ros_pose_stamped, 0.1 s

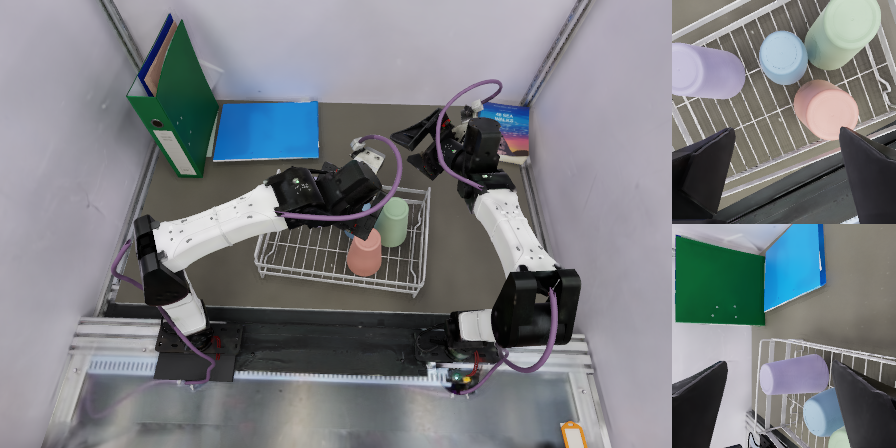R 387 -164 269, 76 56 -34, 0 -51 -86, 86. L 220 -39 254, 60 -29 -75, -48 -88 -4, 86. Camera -191 -28 970, 47 2 -88, 3 -100 0
right_pose: {position: {x: 0.3872, y: -0.1642, z: 0.2690}, orientation: {x: -0.791, y: 0.207, z: -0.364, w: 0.447}}
right_gripper: {position: 0.0862}
left_pose: {position: {x: 0.2200, y: -0.0390, z: 0.2537}, orientation: {x: 0.904, y: -0.239, z: 0.348, w: 0.070}}
left_gripper: {position: 0.0862}

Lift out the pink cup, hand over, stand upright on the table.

right_pose: {position: {x: 0.3928, y: -0.1569, z: 0.2924}, orientation: {x: -0.726, y: 0.234, z: -0.310, w: 0.567}}
left_pose: {position: {x: 0.2096, y: -0.0829, z: 0.2310}, orientation: {x: 0.885, y: -0.277, z: 0.360, w: 0.105}}
